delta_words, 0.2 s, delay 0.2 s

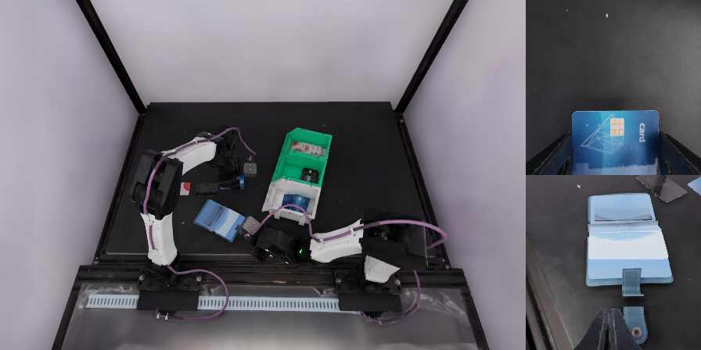R -63 893 304, -70 58 43, 53 0 85, 0. L -109 915 525, 30 95 1, 3 0 -100, 53. Camera 965, -1 86 51, 100 2 0

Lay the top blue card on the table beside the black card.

R right 0 tipaway 0 L right 3 down 19 near 10 tipnear 2 cw 3 tipright 2 close 5
